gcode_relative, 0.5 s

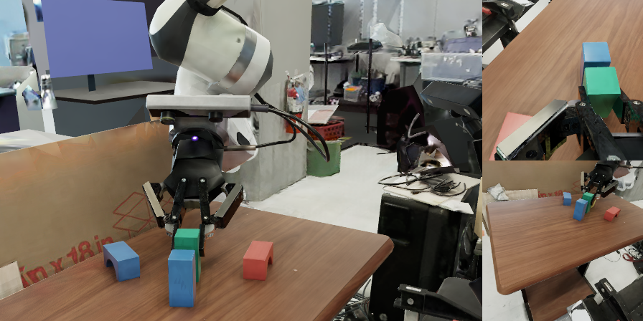R 594 19 50, -42 67 -61, 85 52 0, 29. Camera 195 503 315, 54 -81 -24, -83 -55 0

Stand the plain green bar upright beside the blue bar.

G91 G1 X0.2 Y-0.1 Z-2.0 A0.0 B0.0 C0.0 S0.4
